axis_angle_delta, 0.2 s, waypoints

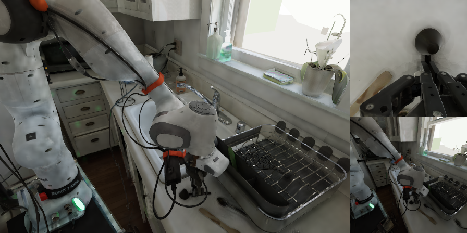R 311 -352 13, -1 0 -100, 64 77 -1, 7. Camera -14 -593 589, 58 60 -55, 72 -70 0

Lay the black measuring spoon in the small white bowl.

position: -0.5 3.3 4.7; rotation: 0.19 -0.16 -0.97 0.9; gripper: 0.0
